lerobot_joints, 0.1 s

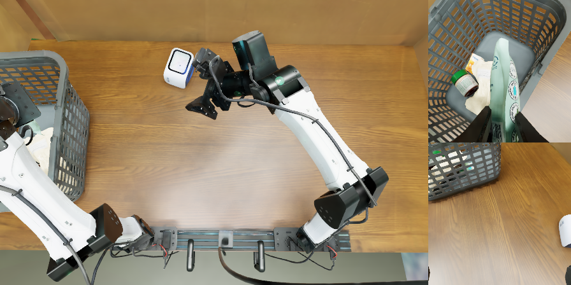R joints 31 104 106 -49 -37 -24, 355 84 319, 18 80 -57, 95 -30 -12, 97. L joints 35 89 131 -93 -7 2, 244 448 429, 43 46 -78, 62 -77 -12, 17. Camera 11 48 914, 33 -1 -94, 1 -100 1
{"right_j1.pos": 31.0, "right_j2.pos": 104.2, "right_j3.pos": 106.0, "right_j4.pos": -48.8, "right_j5.pos": -36.8, "right_j6.pos": -24.5, "right_grip.pos": 100, "left_j1.pos": 35.0, "left_j2.pos": 89.0, "left_j3.pos": 130.6, "left_j4.pos": -93.2, "left_j5.pos": -7.1, "left_j6.pos": 2.0, "left_grip.pos": 17}

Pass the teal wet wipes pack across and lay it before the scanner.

{"right_j1.pos": 31.5, "right_j2.pos": 105.3, "right_j3.pos": 108.7, "right_j4.pos": -49.6, "right_j5.pos": -39.0, "right_j6.pos": -26.1, "right_grip.pos": 100, "left_j1.pos": 29.0, "left_j2.pos": 86.2, "left_j3.pos": 124.4, "left_j4.pos": -90.5, "left_j5.pos": 10.0, "left_j6.pos": 5.1, "left_grip.pos": 12}
